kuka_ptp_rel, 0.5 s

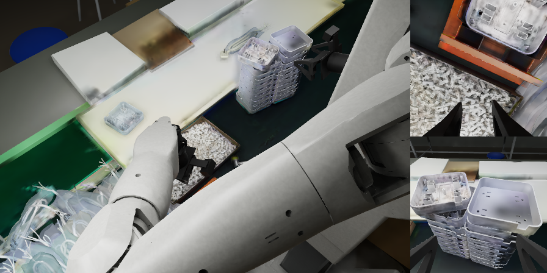R joints 45 -3 -3 133 -4 -19 1, 361 -241 240, 94 1 -35, 1 -100 0, 89. L joints 43 61 -84 -102 -30 -20 61, 385 250 65, -17 -13 -98, -43 90 -5, 33. Camera -11 562 980, 41 -40 -82, -70 -71 0

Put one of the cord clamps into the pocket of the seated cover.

L: PTP_REL {A1 2.91, A2 -4.54, A3 -2.05, A4 4.81, A5 -9.48, A6 -9.47, A7 0.02}
L: GRIP(33.4)
